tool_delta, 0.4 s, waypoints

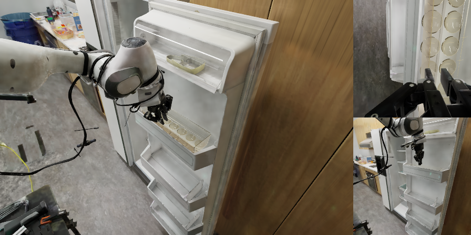R -54 531 618, 17 97 17, 67 -24 70, 17. Camera 974, 0 64 77, 100 0 0

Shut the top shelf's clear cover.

R496508505501500503500
